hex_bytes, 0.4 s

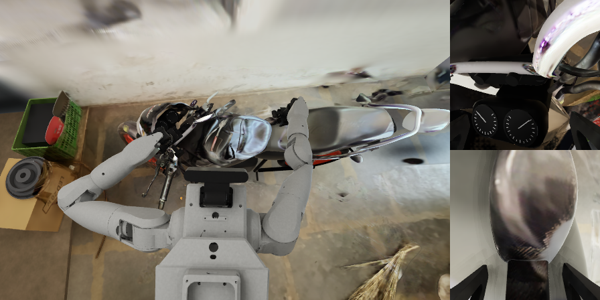R 386 1403 711, -30 95 -8, -15 3 99, 66. L -266 1133 454, -2 96 28, -75 17 -64, 89. Camera 2316, 1 94 34, 100 -1 0

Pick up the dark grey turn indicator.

8118018077F88058003F580080080080080080002C
